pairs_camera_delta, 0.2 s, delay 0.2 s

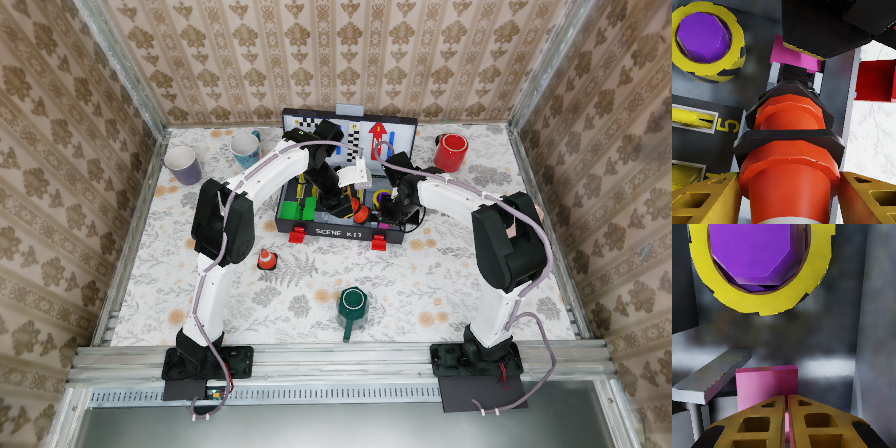R 143 -9 992, -16 31 94, 98 18 10, 0. L 31 -49 948, 52 52 68, 8 76 -64, 45. Camera 901, -1 -51 -86

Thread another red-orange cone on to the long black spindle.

R: position x=-2 y=+0 z=+4 rotation rx=+0.4 ry=-0.8 rz=+0.1 grip=+1 | L: position x=+6 y=+5 z=+8 rotation rx=-0.8 ry=+0.8 rz=+0.3 grip=-11
